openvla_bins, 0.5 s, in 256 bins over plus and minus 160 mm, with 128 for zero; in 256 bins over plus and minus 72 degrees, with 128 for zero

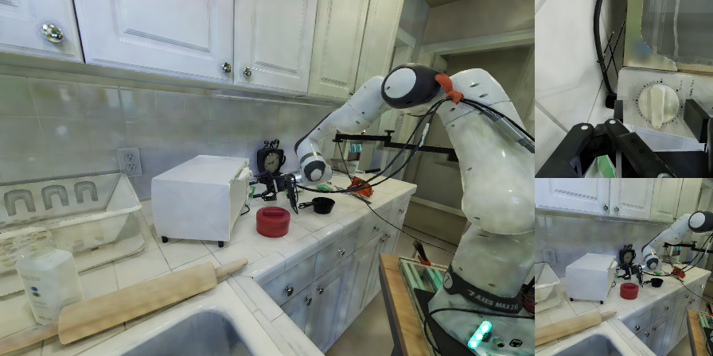R -65 53 919, -97 24 3, -23 -91 -35, 60. Camera 399, 6 -95 -31

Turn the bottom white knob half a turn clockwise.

128 128 128 128 128 128 175
